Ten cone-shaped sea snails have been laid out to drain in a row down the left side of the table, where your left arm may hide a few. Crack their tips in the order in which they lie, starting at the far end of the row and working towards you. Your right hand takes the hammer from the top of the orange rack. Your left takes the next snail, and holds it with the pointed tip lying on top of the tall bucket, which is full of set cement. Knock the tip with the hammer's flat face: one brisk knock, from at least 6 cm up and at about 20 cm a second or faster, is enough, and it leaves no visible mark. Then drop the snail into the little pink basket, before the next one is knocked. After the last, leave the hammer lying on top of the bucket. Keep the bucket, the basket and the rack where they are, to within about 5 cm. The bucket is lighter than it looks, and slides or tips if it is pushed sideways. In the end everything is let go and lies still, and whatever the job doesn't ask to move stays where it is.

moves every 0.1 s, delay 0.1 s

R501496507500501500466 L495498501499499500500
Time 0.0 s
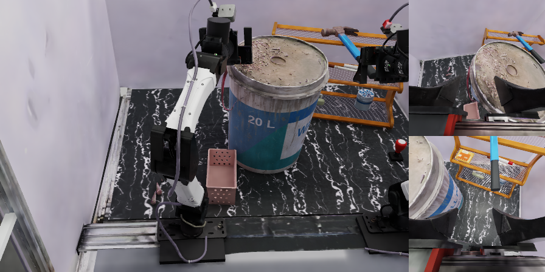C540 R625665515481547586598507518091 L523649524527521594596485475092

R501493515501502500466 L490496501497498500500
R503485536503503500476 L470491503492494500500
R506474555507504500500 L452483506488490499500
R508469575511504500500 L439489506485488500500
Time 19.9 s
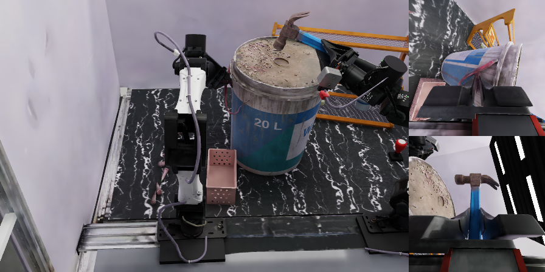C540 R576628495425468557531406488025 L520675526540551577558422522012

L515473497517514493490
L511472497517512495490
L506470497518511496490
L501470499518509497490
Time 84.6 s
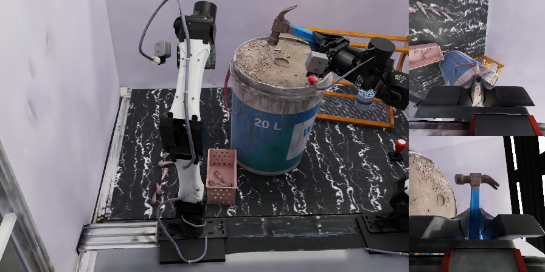C540 R571626500427482566521402496025 L505651507490573567499432574014

L574456478521536487490
L578463484519537486490
L581477491514535486490
L584488496510534487490
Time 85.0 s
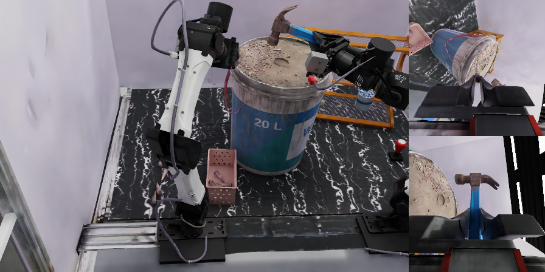C540 R571626500427482566521402496025 L525642498520563575516422561014

L580498503506530488490
L574504508503526490490
L560508510500519492490
L550509510499515493490
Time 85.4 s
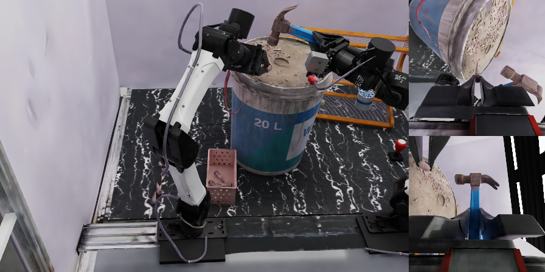C540 R571626500427482566521402497025 L545648498542563566528422556014

L536506506499511494490
L526503503499508495490
L519497501500506495490
L515496500500505496490
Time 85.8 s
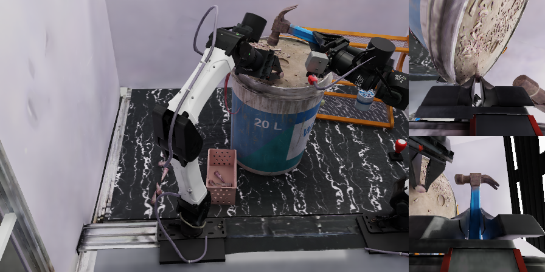C540 R571626500427482566521402497025 L553654500546566560532425558014

L513498499500505496490
L513501499499505497490
L512501498499505497490
L512501498499505497490
L512501498499505497490
L512500498499505497490
L512500498499505497490
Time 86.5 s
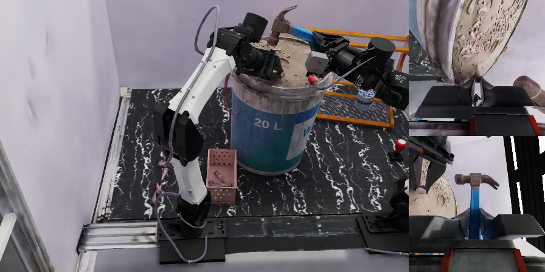C540 R571626500427482566521402497025 L554654500546566559532425558014

L511500498499504497490
L508500498499503498490
L504499498
L501498499
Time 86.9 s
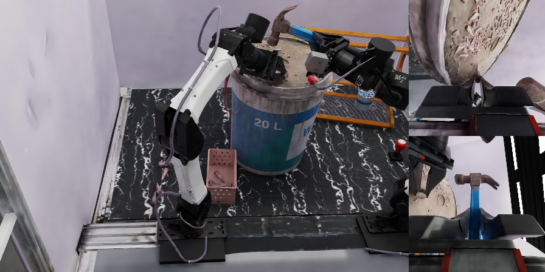C540 R571626500427482566521402497025 L557655500549566557533425558014

L500498499
L499498499
L498498500
L498498500
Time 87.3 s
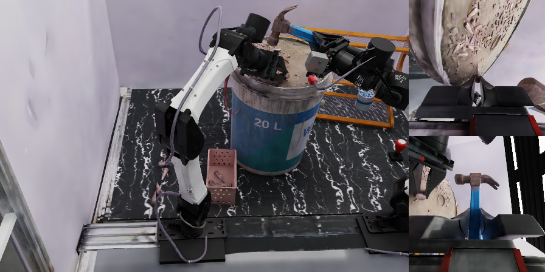C540 R571626500427482566521402497025 L557655500550566556533425558014

L498498500
L498498500
L498498500
L498498500
L498498500
L498498500
L499498500
L499498500
L499498500
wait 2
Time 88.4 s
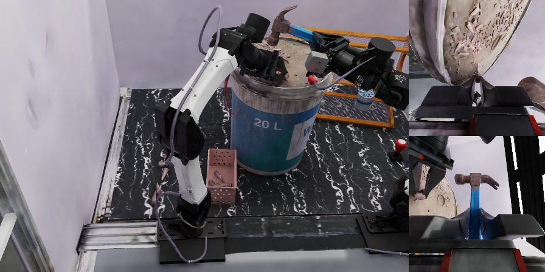C540 R571626500427482566521402497025 L557655499550566556533426558014

hold
R502499495 L500503501
R503499490 L500507501
R503499491 L500507501
R505499495 L500507501
R508546500492502478490 L500507501
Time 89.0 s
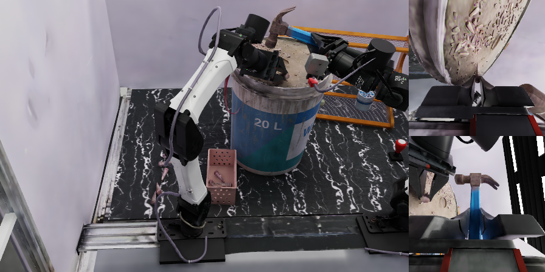C540 R570625497425482564522402497025 L557655499550565556533425558014

R508592502484503456490 L500507501
R506583502485502460490 L500507501
R503560503490502472490 L500507501
R504494502502502503490 L500507501
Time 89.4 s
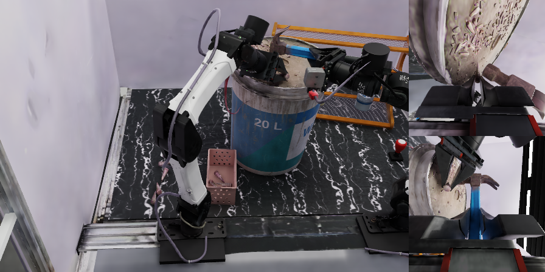C540 R571638497424504565500400506025 L557655499551564557532424557014

R504442501511501527490 L500506501
R513448499517499530490 L500506501
R523462497521496529490 L500505500
R522485497517497518490 L493497498501500501490
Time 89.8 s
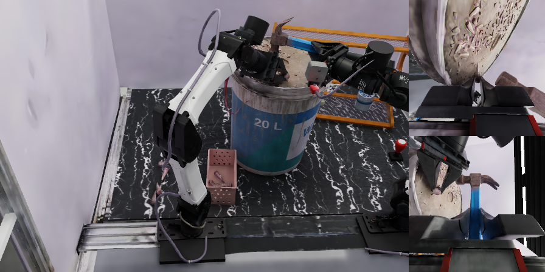C540 R572630497424487564516401499025 L557655499551564557532424556014

R516498499511499507490 L487488495503499500490
R504496500507500502490 L471474487509498501490
R497500500505499500490 L456461479514498502490
R497507502503499498490 L442459473519498507490
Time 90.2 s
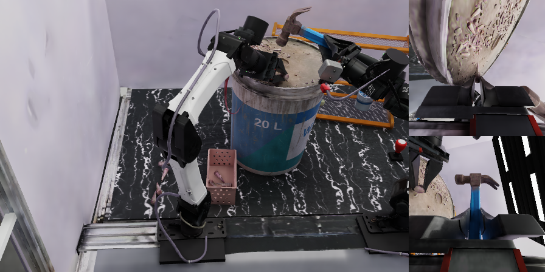C540 R577625496426471561529405490025 L555655499550564558533424556014

R496510503502500496490 L437457472524499510490
R496512504501500496490 L441476473523502516490
R497511504500501496490 L445496477521503522490
R498507503 L451523483516505529490
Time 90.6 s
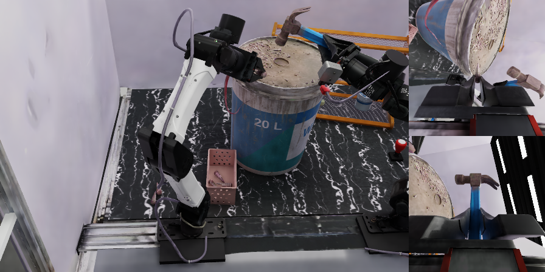C540 R577626496425470560528405488025 L538648491543559569539420545014

R500504502 L456543488511507533490
R500502501 L462557493507509535490
L466561498506511535490
L472565501505514533490
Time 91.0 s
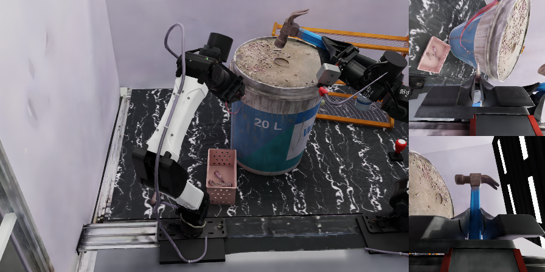C540 R576627496425471560527405487025 L525665485528568568565434539014

L477563506505515531490
L483563512506516527490
L487562516506517525490
L492562518506516521490
